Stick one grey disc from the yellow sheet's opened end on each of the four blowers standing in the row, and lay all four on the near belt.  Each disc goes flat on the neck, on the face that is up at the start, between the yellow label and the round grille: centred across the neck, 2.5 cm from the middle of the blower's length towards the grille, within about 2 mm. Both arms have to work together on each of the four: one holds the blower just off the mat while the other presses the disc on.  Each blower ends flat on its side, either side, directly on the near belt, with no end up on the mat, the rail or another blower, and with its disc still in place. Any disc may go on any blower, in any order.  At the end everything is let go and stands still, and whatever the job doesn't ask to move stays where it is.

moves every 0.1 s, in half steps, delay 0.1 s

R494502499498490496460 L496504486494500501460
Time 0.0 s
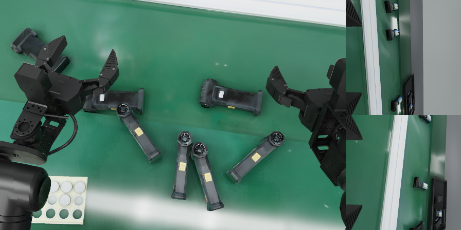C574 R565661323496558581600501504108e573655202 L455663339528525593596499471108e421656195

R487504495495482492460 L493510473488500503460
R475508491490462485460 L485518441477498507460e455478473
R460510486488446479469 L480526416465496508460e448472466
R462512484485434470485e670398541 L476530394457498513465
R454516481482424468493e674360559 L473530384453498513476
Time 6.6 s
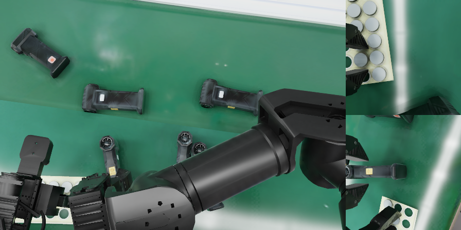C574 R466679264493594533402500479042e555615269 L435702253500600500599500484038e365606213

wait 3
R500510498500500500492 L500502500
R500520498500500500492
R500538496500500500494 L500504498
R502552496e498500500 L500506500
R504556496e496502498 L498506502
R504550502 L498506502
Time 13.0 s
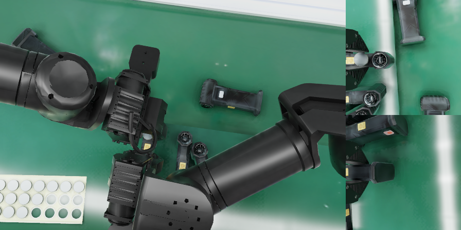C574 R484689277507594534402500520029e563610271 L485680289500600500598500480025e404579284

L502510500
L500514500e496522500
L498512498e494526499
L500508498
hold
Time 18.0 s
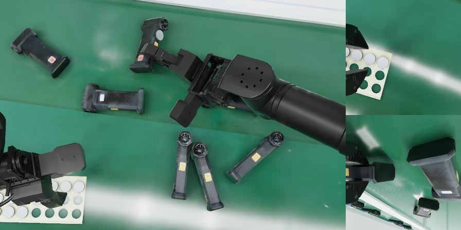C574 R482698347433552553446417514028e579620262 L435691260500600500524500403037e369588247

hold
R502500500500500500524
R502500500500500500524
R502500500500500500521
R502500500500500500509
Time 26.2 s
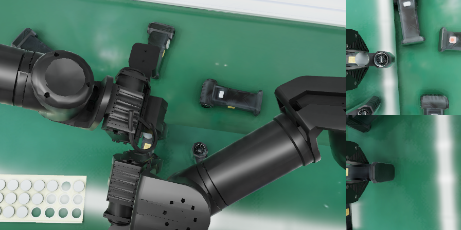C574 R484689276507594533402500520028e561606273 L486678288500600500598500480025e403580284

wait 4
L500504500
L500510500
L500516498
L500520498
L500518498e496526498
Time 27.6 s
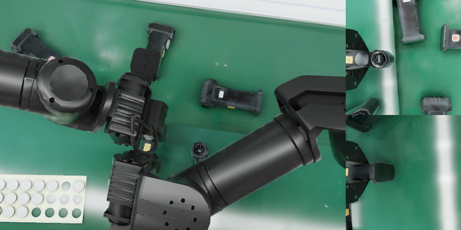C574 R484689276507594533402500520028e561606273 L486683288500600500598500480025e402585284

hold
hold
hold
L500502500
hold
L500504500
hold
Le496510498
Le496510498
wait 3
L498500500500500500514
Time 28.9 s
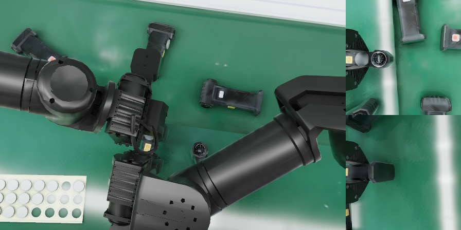C574 R484689276507594533402500520028e561606273 L486683288500600500598500480025e402586284

L498500500500500500512
L500500500500500500509
hold
hold
hold
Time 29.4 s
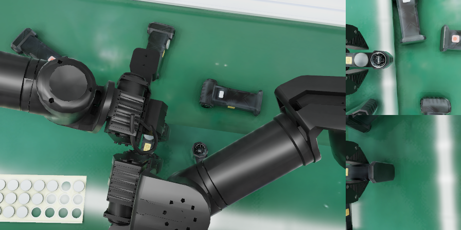C574 R484689277507594533402500520028e561606273 L485683289500600500598500480036e401586283

hold
L500494498
L500488498
L484476504
L471464509
R500492504500500502490 L437466515
R503484508502500504490 L411472518
R510470533503502512490 L399494499500504500500
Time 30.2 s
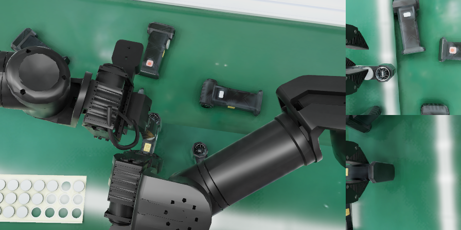C574 R484688277506594534402500520028e564605272 L476677290500600500598500480036e393584277

R518464554504502518490 L405508476500508500500
R534468587507504525490 L419528439500512500500
R540476602510504533490 L432540417500514498500
R551484617510508537490 L440548396496516498500
R552490619510506539490 L442550396496516500500
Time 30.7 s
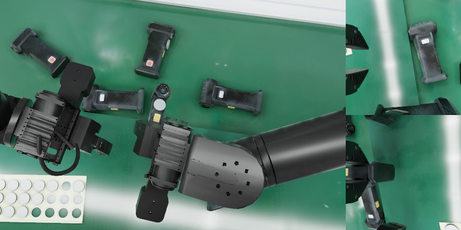C574 R489682295484591539405475519028e584601268 L453683279500600502595501470036e374588257

R556502623510508539490 L451542407496514498500
R556510621510508539490 L461534420496512498500
R556518619511508541490 L477520452498506500500
R556520619511508541490 L491508473
R557528614508508539490 L497502490
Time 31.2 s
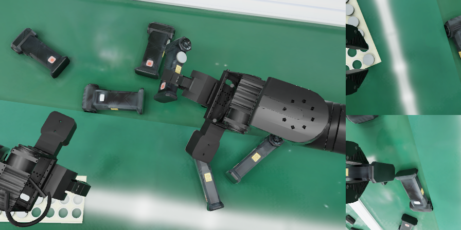C574 R499682325452573549423438517028e602602256 L443691261500600500592500460036e366593240

R553528611508506539490 L500500496
R544538592507506529490 L502500498
R534548573504506522490
R515552545502502514490
R514554531
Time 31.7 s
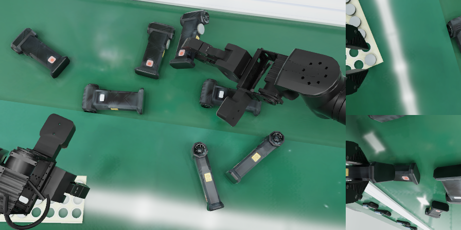C574 R509690348435553555445418514028e598609256 L443692261500600500592500460036e366594239

R506542513
R503532506
R500518502
R498510502
R498504502
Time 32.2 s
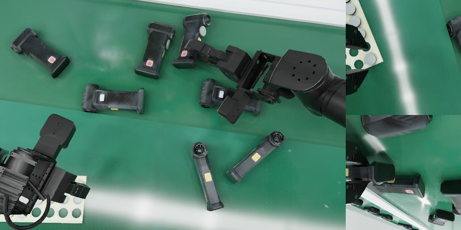C574 R510698350435553555445418514028e592613258 L443692261500600500592500460036e366594239

Re500510496
hold
hold
R504498504
R504498504
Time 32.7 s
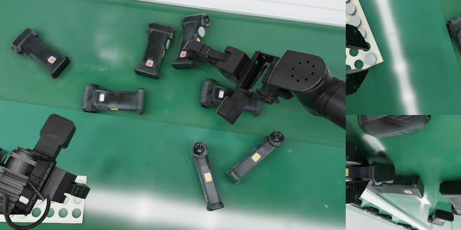C574 R510698350435552555445417514028e592614258 L443692261500600500592500460036e366594239

hold
hold
hold
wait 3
R500500500500500502524
R500500500500500502524
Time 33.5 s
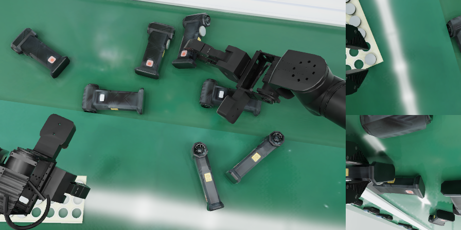C574 R510698351435552555446417514029e592614258 L443692261500600500592500460036e366594239

R500502498500500500521
R498504496500500500509
R498504496
R498502496
hold
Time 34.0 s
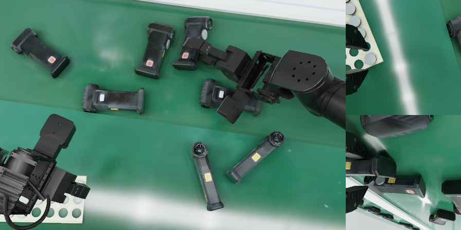C574 R510698351435552555446417514051e592615258 L443692261500600500592500460036e366594239

hold
R504500500
R506500497
R519500494
R529500493
R539498492
R541494491
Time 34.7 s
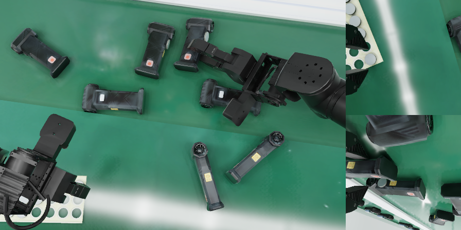C574 R514698349435552555446417514051e595613256 L443692261500600500592500460036e366594239

R541476487499498494500
R538460482501494488500
R526440465502490480500
R520438445501486474500
R503444417501482470500
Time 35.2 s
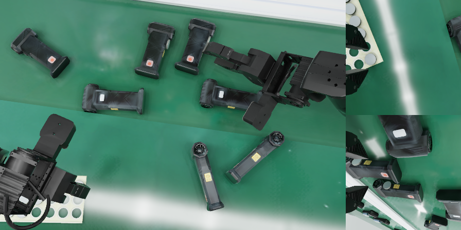C574 R523690342438560552436424511051e605605251 L443692261500600500592500460036e366594239

R498460396500482466500
R489466381500480466500
R491468380500480466500
R489468383500480464500
R491470380500480464500
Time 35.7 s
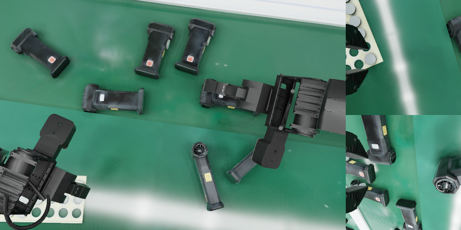C574 R523682314454578542414449499051e616595242 L443692261500600500592500460036e366594239

R488478379500480466500e514498478
R488488379500480468500e506508485
R484496375499480470500
R488502375498482468500
R486508375498482468500
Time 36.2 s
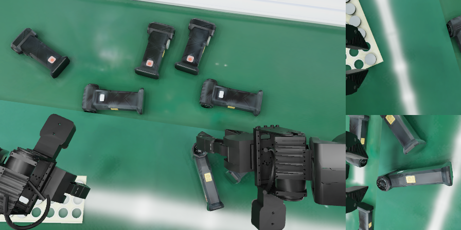C574 R522679284476590536403480484051e618594239 L443692261500600500592500460036e366594239

R484508377497482470500
R486506407496486480500
R489504437497488488500e480530516
R497504472499494494500e491520505
R495502489
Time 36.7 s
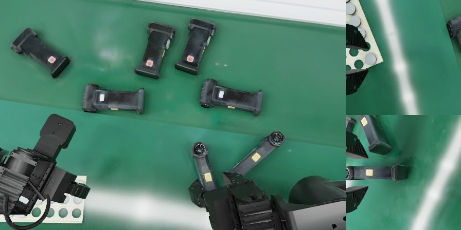C574 R520680262490594533404500473051e613600246 L443692261500600500592500460036e366594239

hold
hold
R500510498500500498484 L500508502
R500520498500498496484 L498516502
R502538498500498496488 L496534502
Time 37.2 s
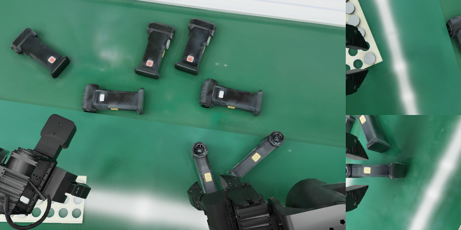C574 R520681261490594533404500472044e612601246 L443693261500600500592500460036e366594240

R504550498502498496495 L496546502
R504554496 L496542498
R504550496 L496534496
R504534498 L498520498
R502522498 L498510498
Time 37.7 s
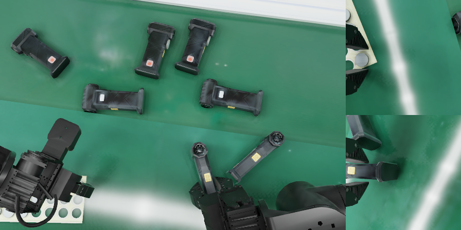C574 R520692261492594534404502471035e610606246 L443701261500600500592500460036e368594244

R500510500 L498504500
R502504500
hold
hold
R502502502500500500464 L498502500500502500483
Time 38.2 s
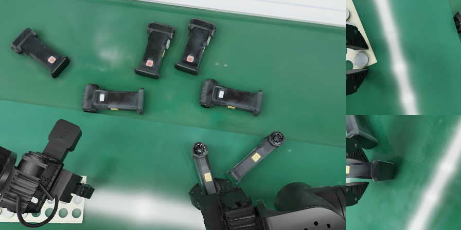C574 R520693261492594534404502471035e609607246 L443702261500600500592500460036e368595245

R502502502500500500464 L498502500500502500483
R502502500500500500471 L500500500500500500487
R502502500500500500472 L500500500500500500493
R502502502500500500472 L500500500500500500494
L500500500500500500494
L500500500500500500504
R502500500 L500498502
R502498500 L500496504
R492492505500504500490 L501484506
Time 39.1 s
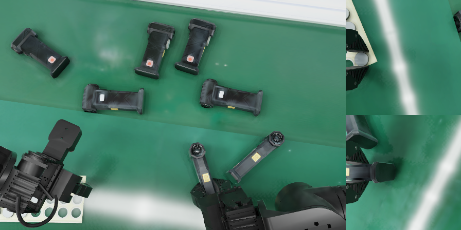C574 R520693261491594534404502471028e609607247 L443702261500600500592500460025e368594245

R483486508500506500490 L503474508
R450484522500516502490 L512456515
R427486532500528502490 L518442520502498498500
R408490539500532504490 L540440548504492498500
R400492537498534504490 L558444568502488500500
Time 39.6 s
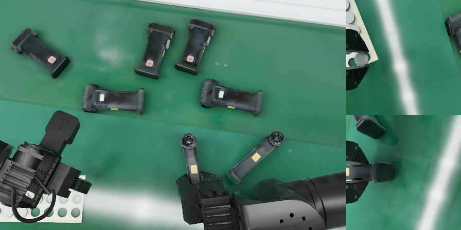C574 R510691266497594535401502486028e598613254 L445693263500600499593499462025e369592246

R398492540500536502490 L570450589504486502500
R398492540500536502490e374524546 L577452596504486500500
R415494532500528504490e396504538 L579454594504486500500
R435492529502520502490 L579456592504484500500
R466496516500512500490 L582468563504488500500
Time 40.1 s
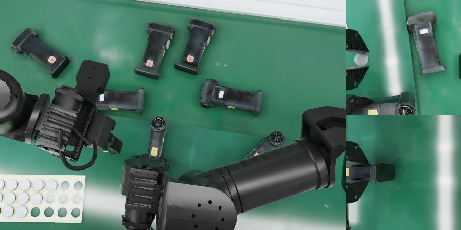C574 R487690275506594534401500516028e572621264 L464681283500600499597499475025e382586268

R485496506 L585478539504494500500e576478564
Re488474517 L581494505e572488554
Re488466521 L576500496
R499492506 L549504488
L525504493
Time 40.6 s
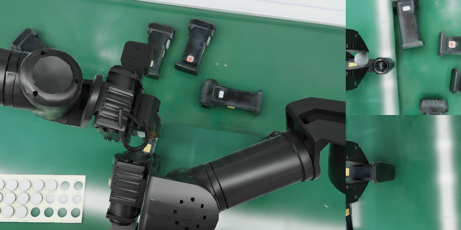C574 R484689277507594534402500520028e566618267 L483678289501600500598500479025e399582282

L510502499
Re491480511 L506500499
Re493482511
hold
hold
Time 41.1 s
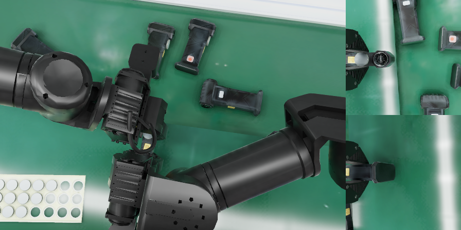C574 R484689277506594534402500520028e565616268 L486679289500600500598500479025e401583283

hold
hold
hold
hold
hold
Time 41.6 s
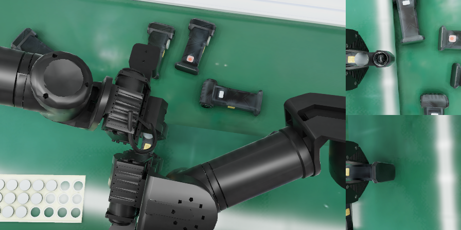C574 R484689277507594534402500520028e565616268 L486679289501600500598499479025e402583283

L498504500
L498508500
L498514500
L498518500
L498516498
L498514500
L498510500e498518498
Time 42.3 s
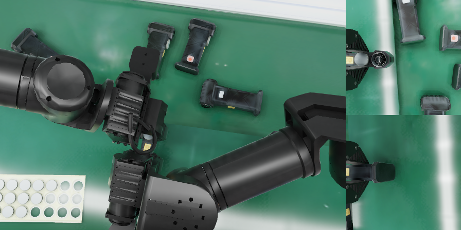C574 R484689277506594534402500520028e565616268 L486682289501600500598499479025e402584283

L498506500e496518498
hold
hold
hold
hold
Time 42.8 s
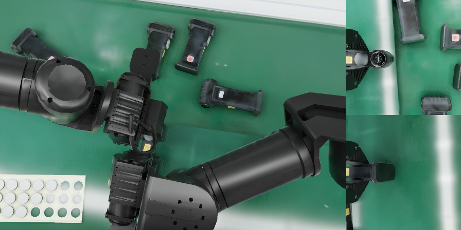C574 R484689277506594533402500520028e565616268 L486683288501600500598499479025e401586283

L498502500500500500514
L498502500500498500513
L500500500500498500509
hold
hold
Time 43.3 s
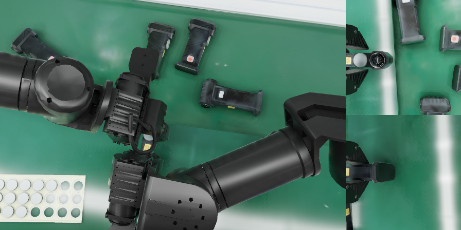C574 R484689277507594533402500520028e565616268 L485683289501600500598499480036e401587283

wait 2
L500494500
L500488500
L485476506
Re491480511 L469466510
R500492502e492470515 L435468515502502500500
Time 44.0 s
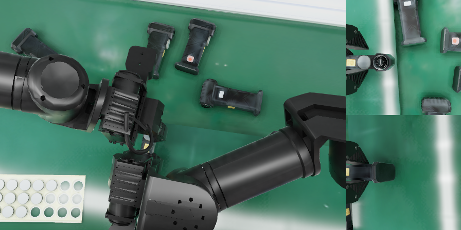C574 R484689277506594533402500520028e565615268 L483680289500600500598500480036e398585281

R500480502 L410472520
R504456504500500502490 L396490508500512500500
R507434507500500504490 L398502491500526500500
R519424528503500510490e544430515 L408520466500542502500
R531428539504500516490e567422509 L418528451500554500500
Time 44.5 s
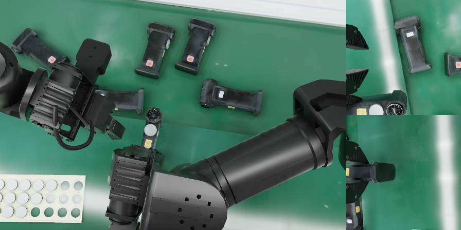C574 R485679278504594533402498519028e569608270 L460677288500600500593500464036e381584266

R554442566506500521490 L422532436498560500500
R569460579505500528490 L422534436500562500500
R585474591506502532490 L426534432500564500500
R587476593506502534490 L426532430498562500500
R591488594504502534490 L432530435498558500500
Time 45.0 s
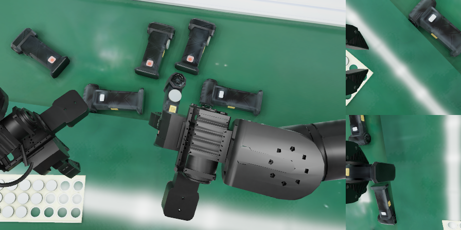C574 R499668295480591538405473515028e598596261 L439686273500600501558500419036e371588251

R590496599506504536490 L439528438500554500500
R592514598506504536490 L456518451500540500500
R587526593504502538490 L467512455498532500500e479524420
R589536593502504538490 L484506468498518500500e488514451
R591540592504504536490 L498502478498506500500e496506480
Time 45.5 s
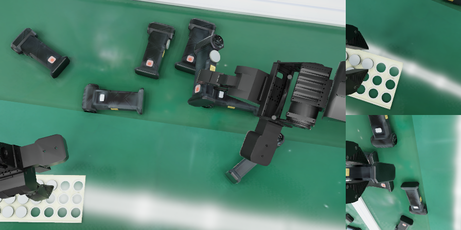C574 R519669319450576541420441511028e616593243 L427691263500600501526501403036e365593234

R586542589504502534490 L499502492
R580544586504502534490
R560548568503502528490
R546556551500504520490
R521562530500502514490
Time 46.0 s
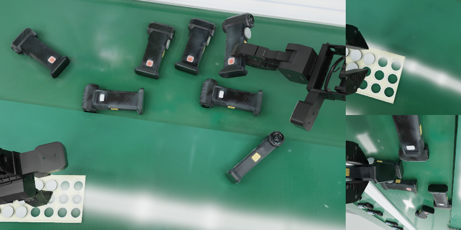C574 R538680338430557544440420507028e612599247 L427692261500600500525500403036e364593232

R510568517501502506490
R501562506
R499554508500502504490
R499536508e471534511
R499528506
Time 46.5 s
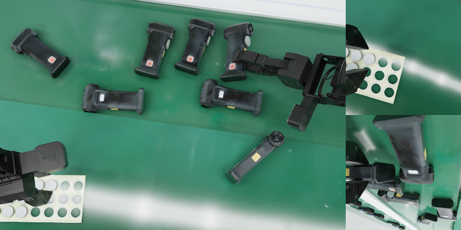C574 R540696341428554544443418507028e603608253 L427692261500600501525501403036e364593232

R495508509
R493500509
R495494509
R497494506
R496494504
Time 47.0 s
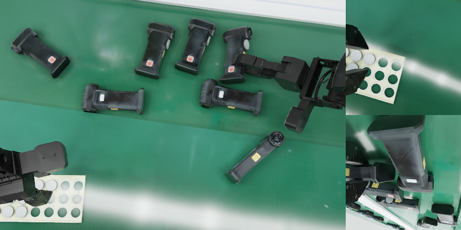C574 R540699341428554544443418508028e600611253 L427692261500600501525501403036e364593232

R496494504
R496494504
R496494504
R496494504
R498496504
R500496504
